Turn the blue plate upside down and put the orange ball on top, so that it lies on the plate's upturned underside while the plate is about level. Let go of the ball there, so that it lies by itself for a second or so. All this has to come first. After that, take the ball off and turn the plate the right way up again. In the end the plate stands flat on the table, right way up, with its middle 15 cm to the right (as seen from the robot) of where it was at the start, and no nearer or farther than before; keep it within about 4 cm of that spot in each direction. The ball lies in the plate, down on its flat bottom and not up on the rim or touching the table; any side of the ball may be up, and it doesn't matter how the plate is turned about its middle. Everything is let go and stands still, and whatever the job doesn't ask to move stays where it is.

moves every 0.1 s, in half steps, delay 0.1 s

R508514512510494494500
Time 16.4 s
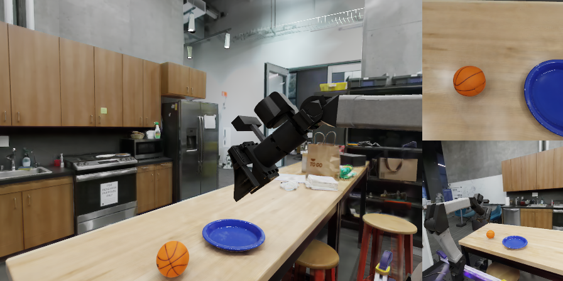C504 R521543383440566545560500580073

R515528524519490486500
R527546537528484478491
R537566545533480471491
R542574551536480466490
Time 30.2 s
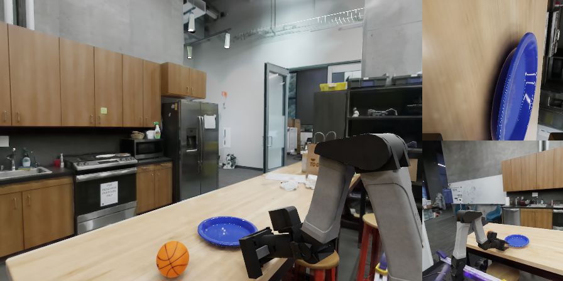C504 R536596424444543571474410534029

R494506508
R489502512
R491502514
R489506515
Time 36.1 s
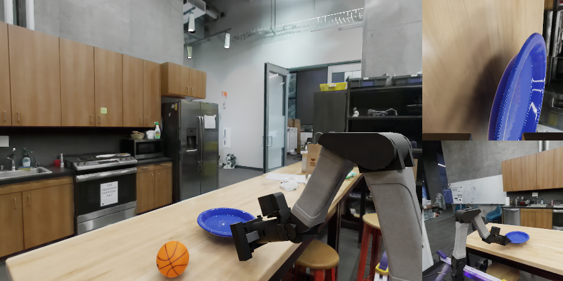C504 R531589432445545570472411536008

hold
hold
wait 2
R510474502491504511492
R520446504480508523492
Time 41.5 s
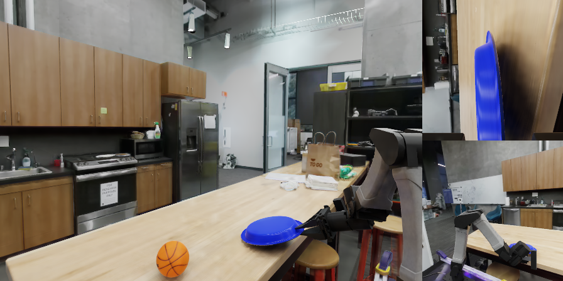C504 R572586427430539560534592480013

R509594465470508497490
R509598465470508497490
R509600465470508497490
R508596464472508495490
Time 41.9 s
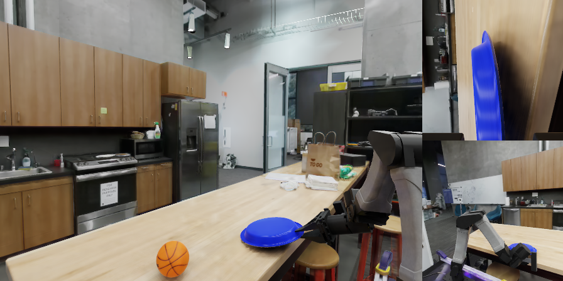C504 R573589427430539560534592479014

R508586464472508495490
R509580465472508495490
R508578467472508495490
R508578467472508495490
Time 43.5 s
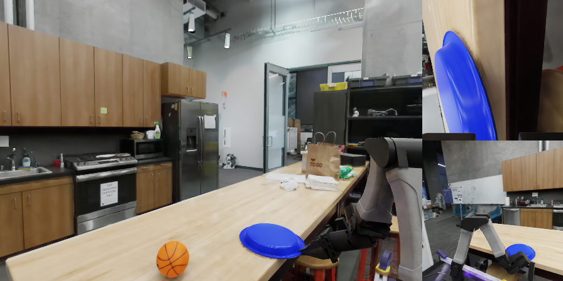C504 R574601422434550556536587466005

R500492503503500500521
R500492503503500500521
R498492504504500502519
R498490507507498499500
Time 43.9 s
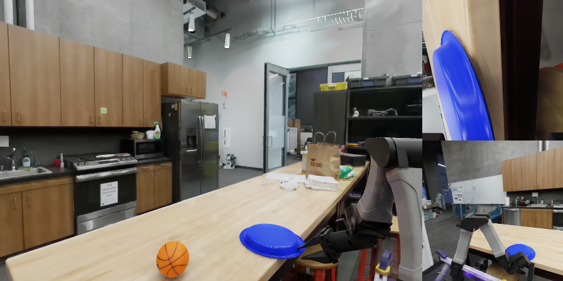C504 R574601421434551555535586464028

R499490508508498501500
R499490508508498501500
R499490508508498501500
R499490508507498499500
R500492506506498500500
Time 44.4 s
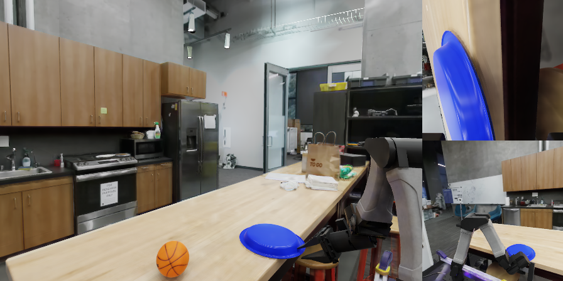C504 R574601422434550556536586465027

R498492504
R498494504
R497494503
R498496501
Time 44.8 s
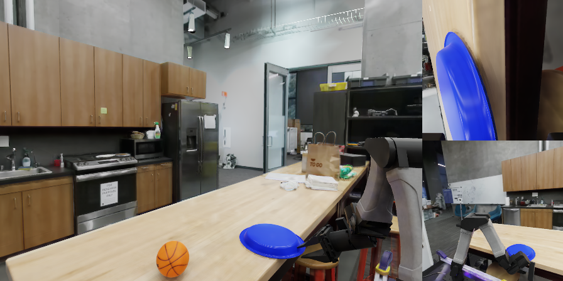C504 R574601422434549556536587466027

R498496501
hold
hold
hold
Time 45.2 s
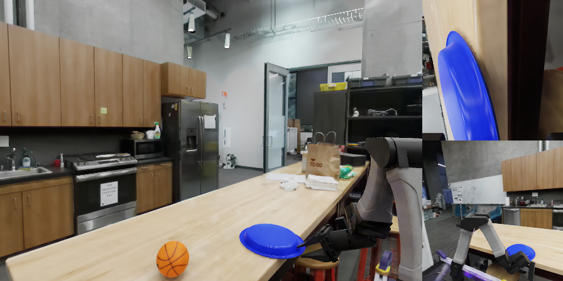C504 R574600422433549556536587467027

hold
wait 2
R514492488
R527482476
R528460465502496496500
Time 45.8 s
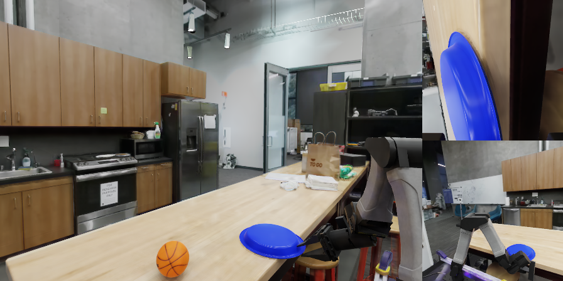C504 R575598422434548557536588468027

R521446457502490493500
R491430457502478485500
R470420463504468478500
R451420463506464473500
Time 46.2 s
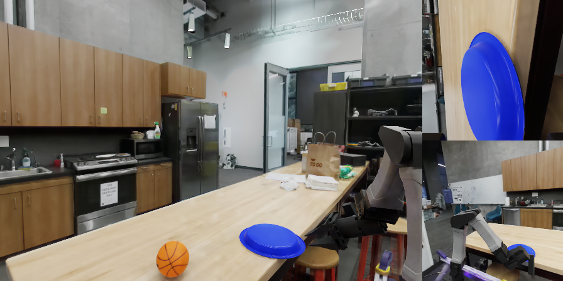C504 R578585420434548558544587479027

R436430458503460470500
R427460450498464470500
R427484450495470470500
R445506455492478473500
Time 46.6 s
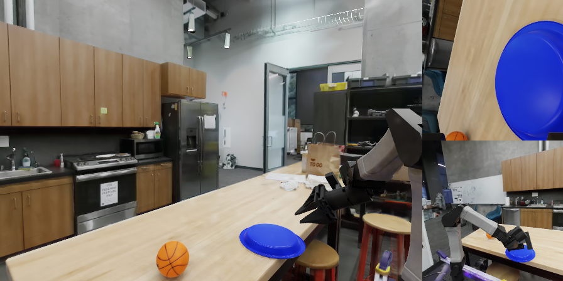C504 R566570417429551548558581500027

R444516461493482471540
R443516468498482470540
R445516474502484472535
R441514475505482472513
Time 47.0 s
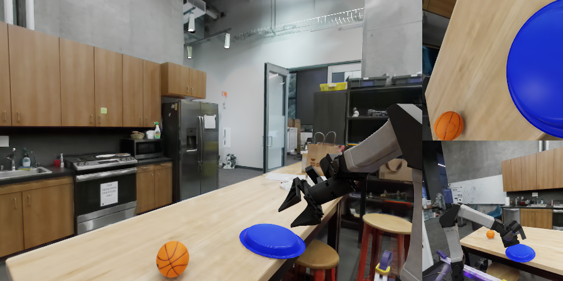C504 R554569411428558539566575511071

R441518478508482469500
R449520481506484471500
R443518481508482469500
R444518482509482468500
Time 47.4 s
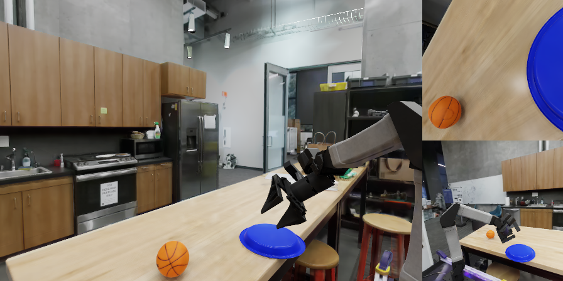C504 R543569408430563534571566524072

R451520484509484471500
R447526482508484469500
R447534482508484467500
R453536486505486469500
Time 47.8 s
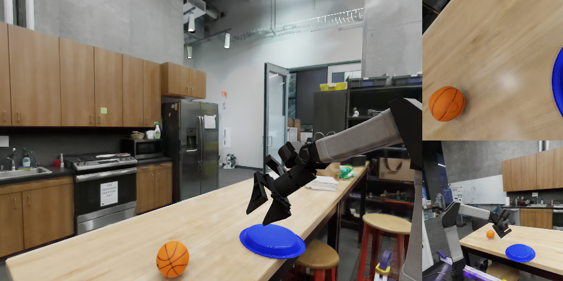C504 R531566405432566531573556540072

R444540485505482466500
R446548484504482462500
R453548486502486463500
R449548481505484463500
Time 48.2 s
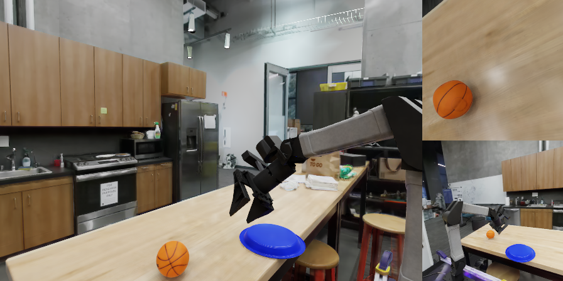C504 R518566401435571528571545554072

R450548483505482461500
R458548486505484463500
R453548483507482462500
R453550480507482459500
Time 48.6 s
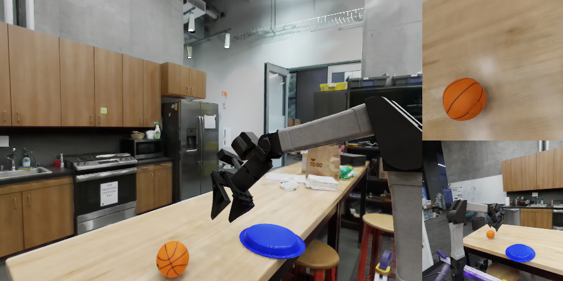C504 R507565398438575525568535565072

R458552486507484462500
R454556484508482461500
R457562482508480458500
R463560488507482459500
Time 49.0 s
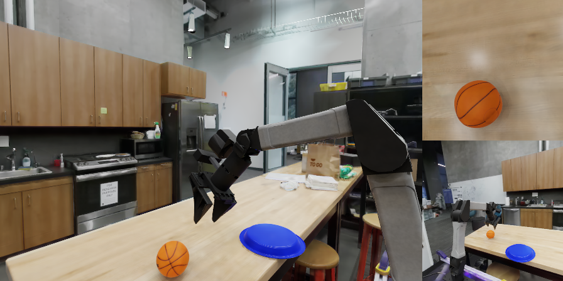C504 R495566396444579523563523575072

R468566488508484461500
R482570492507486462500
R489572496505488463500
R493570498504490468500
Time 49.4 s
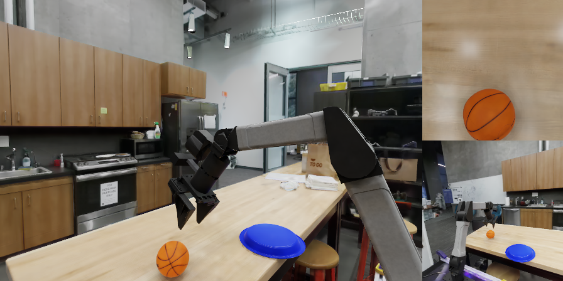C504 R486568394449583523556513582072

R499566496503492470500
R505562496502494472500
R503560497502494475500
R502560499502496475500
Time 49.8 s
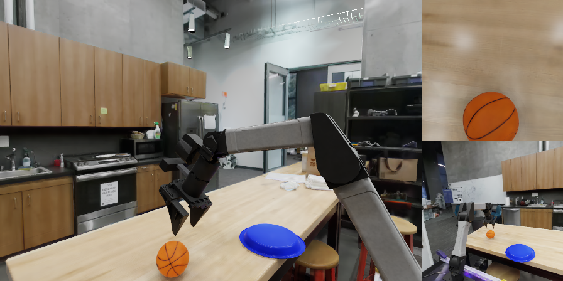C504 R483571394452585523553507584072

R503562497500496476500
R502562496500496476500
R505560496500496476500
R507556496500496479500
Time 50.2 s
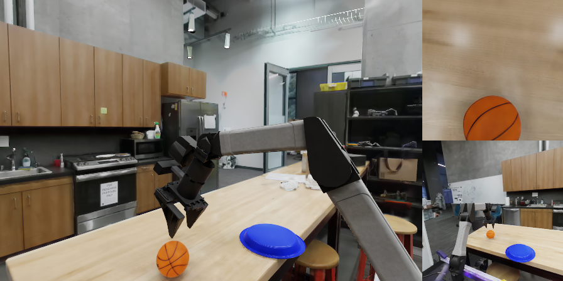C504 R481572394454586523551505586072

R511554498498498480500
R514552498498500480500
R514552498497500481500
R514552498497500481500
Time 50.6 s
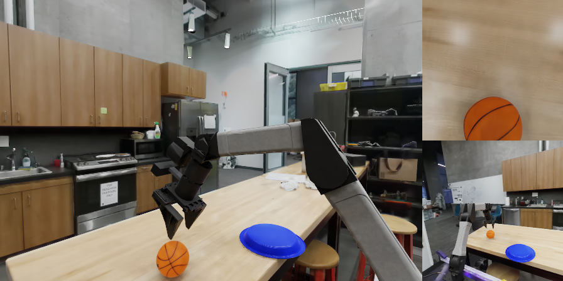C504 R481573394454586523550504586072

R514552498497500481500
R513546497498500483500
R510530496498500489500
R504508499
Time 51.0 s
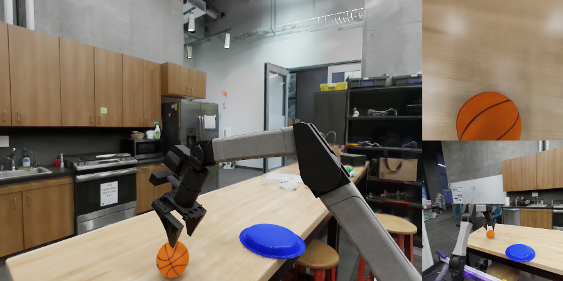C504 R483580394462590522551501586072

R500496500
R498494501
R497494503
R497494503
R497494503
R498496501
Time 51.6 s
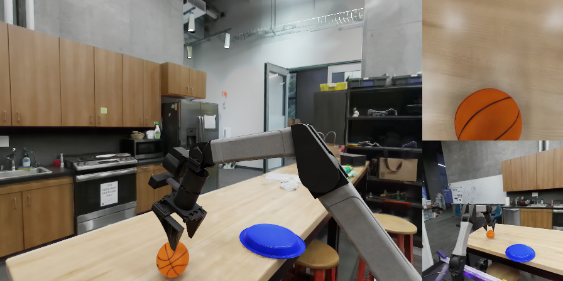C504 R483579394462590522550500586072

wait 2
R497504500
R493508501
R493510501
R490514501
R487518501
R487520501
R484522500
R480524502
